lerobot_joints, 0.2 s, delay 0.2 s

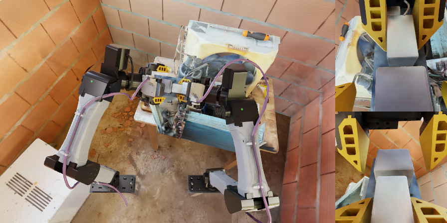R joints 6 68 86 -51 -56 -68, 261 -69 406, 40 87 -30, 77 -14 63, 32. L joints -21 86 109 -63 48 77, 276 -10 410, 21 -88 -43, -76 14 -64, 81. Camera -100 -20 916, 47 -1 -88, 0 -100 1
{"right_j1.pos": 5.7, "right_j2.pos": 67.7, "right_j3.pos": 86.4, "right_j4.pos": -50.5, "right_j5.pos": -55.6, "right_j6.pos": -68.0, "right_grip.pos": 34, "left_j1.pos": -21.1, "left_j2.pos": 85.9, "left_j3.pos": 108.7, "left_j4.pos": -63.0, "left_j5.pos": 47.8, "left_j6.pos": 77.1, "left_grip.pos": 88}

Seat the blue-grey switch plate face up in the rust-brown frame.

{"right_j1.pos": 5.5, "right_j2.pos": 67.4, "right_j3.pos": 86.3, "right_j4.pos": -50.4, "right_j5.pos": -55.8, "right_j6.pos": -68.1, "right_grip.pos": 0, "left_j1.pos": -21.1, "left_j2.pos": 86.2, "left_j3.pos": 108.4, "left_j4.pos": -63.5, "left_j5.pos": 47.0, "left_j6.pos": 76.9, "left_grip.pos": 99}
